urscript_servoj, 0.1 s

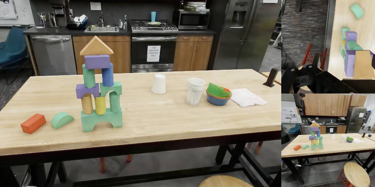R joints -7 -14 -20 -100 -4 88 44, 416 -241 405, 0 1 -100, 94 33 1, 87. Camera -56 -476 487, 87 7 -50, 9 -100 3
servoj([-0.1161, -0.2512, -0.3546, -1.7509, -0.0622, 1.5308, 0.7644])
rq_move(1)

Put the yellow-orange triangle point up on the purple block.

halt
